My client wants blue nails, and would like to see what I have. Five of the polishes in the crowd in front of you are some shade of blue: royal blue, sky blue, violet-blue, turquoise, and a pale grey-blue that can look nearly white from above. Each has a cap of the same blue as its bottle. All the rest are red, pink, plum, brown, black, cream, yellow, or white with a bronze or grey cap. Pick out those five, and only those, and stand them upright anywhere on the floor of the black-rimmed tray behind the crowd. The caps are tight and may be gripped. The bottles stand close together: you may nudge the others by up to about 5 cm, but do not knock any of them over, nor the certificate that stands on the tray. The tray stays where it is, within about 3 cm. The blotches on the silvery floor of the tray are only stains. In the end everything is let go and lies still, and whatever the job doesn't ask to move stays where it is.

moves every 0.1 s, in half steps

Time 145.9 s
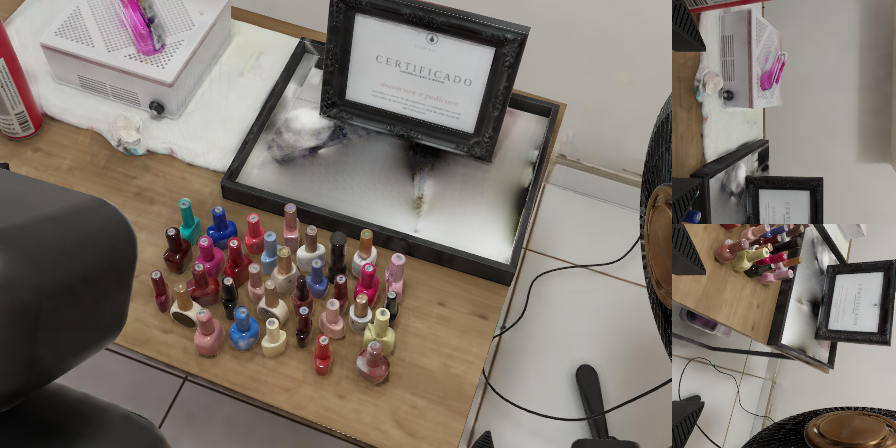C556 R554680314505558581600499495108e508631189 L428681389544525586589500455108e363658255

R488500527493494497460
R473502553485490497460
R466490574487484495460e637556553
R481486550495488495460e594526536
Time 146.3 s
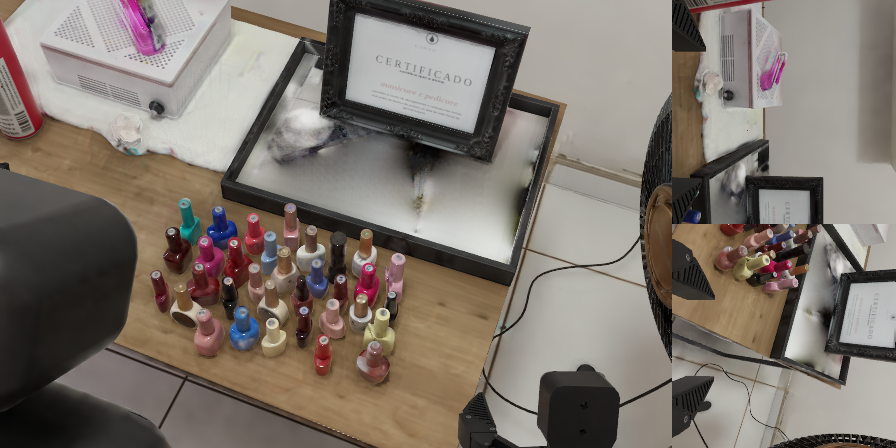C556 R550681323501566576600498501068e524639195 L428681389544525586589500455108e363658255

R474492541492490494460
R459502544485490495465
R444490562487484495477
R469484546497488495490e573530576
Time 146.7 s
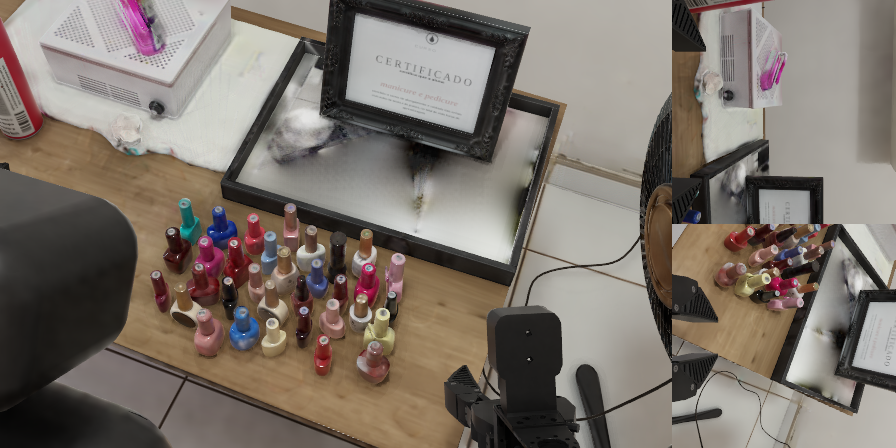C556 R542682331498573568600496508030e540651213 L428681389544525586589500455108e363658255

R469484542497490497500e565520579
R451508530485490495500
R439496549487484495500
R462490539495488497500e578472570
